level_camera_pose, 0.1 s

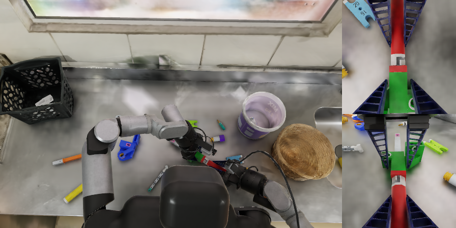R 201 1153 260, -77 43 48, 53 0 85, 24. L 140 1145 297, 43 86 -26, -52 0 -86, 40. Camera 1181, 1 92 40, 100 -1 0
R550788315423543548553500585024 L535786324543586474448500414040

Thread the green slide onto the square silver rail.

R550788315423543547553501585000 L534782325543586474448500414041
